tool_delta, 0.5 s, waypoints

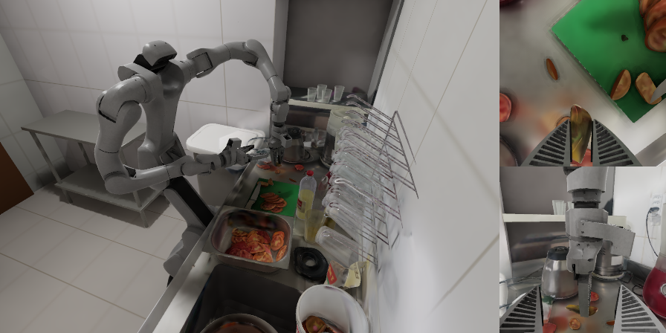R 51 651 1096, 75 17 63, 64 -1 -76, 102. L 158 773 1168, 3 100 2, -86 3 -51, 28. Camera 878, 0 56 83, 100 0 0

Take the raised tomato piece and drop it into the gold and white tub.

R500500500500500500501 L499505442499500493499
